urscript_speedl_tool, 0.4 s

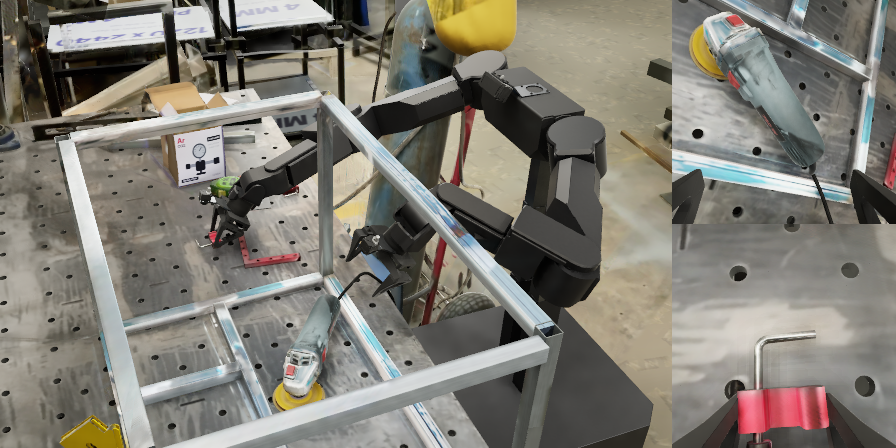R -301 1137 1604, -58 79 -19, -31 -1 95, 49. L 56 958 1223, -62 78 -6, -56 -39 73, 89. Camera 1175, 0 56 83, 100 0 0

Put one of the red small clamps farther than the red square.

speedl(in_tool([-0.014, 0.001, 0.027, 0.00, 0.00, 0.01]), a=5) # right
rq_move(240) # right
speedl(in_tool([0.000, 0.000, 0.000, 0.00, 0.00, 0.00]), a=5) # left
rq_move(26) # left
